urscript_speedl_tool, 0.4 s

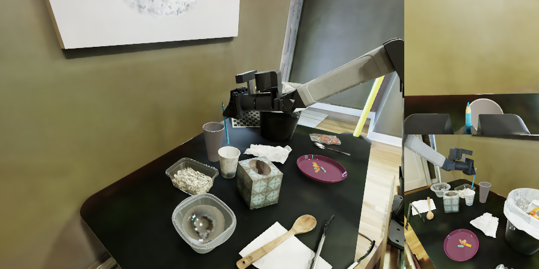R 83 277 695, -72 21 66, 67 -1 74, 5. Camera 546, -1 46 89, 100 3 0

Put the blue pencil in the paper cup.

speedl(in_tool([-0.009, -0.004, 0.004, 0.01, -0.01, 0.02]), a=5)
rq_move(255)
